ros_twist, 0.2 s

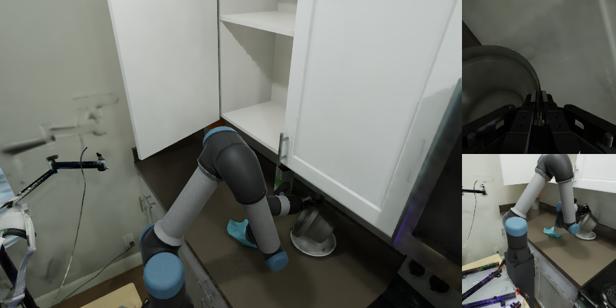R 646 -35 256, 94 -25 -23, 7 -49 87, 6. Camera -162 -565 1054, 50 69 -53, 81 -58 0

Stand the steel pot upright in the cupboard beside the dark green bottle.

twist: {linear: {x: -0.180, y: 0.138, z: 0.119}, angular: {x: 0.29, y: 0.20, z: -0.03}}
gripper: {position: 0.000}
